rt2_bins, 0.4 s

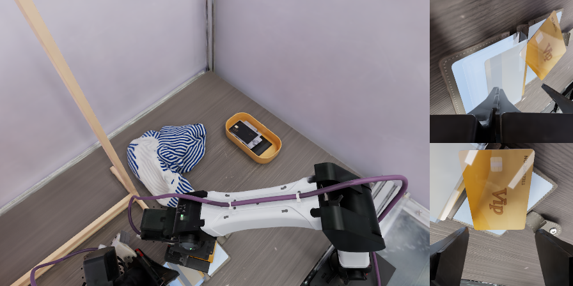R 265 -89 47, 8 -1 -100, 52 -85 5, 66. L 287 9 31, 7 -67 -74, -7 -74 67, 0. Camera 148 6 759, 38 -39 -84, -71 -70 0

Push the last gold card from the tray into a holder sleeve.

0 128 128 128 128 129 128 62 128 128 128 128 128 128 254
